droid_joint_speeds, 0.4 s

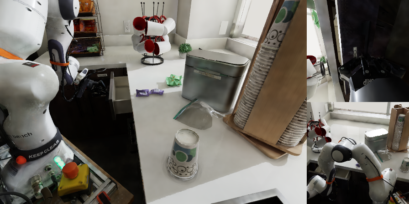R joints 30 42 19 -117 -84 112 63, 483 273 -119, 60 -56 -58, -44 37 -82, 14. Camera -64 -502 407, 68 48 -55, 58 -81 0

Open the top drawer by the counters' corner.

[0.16, 0.04, 0.08, 0.04, 0.14, -0.13, 0.07, 1.00]
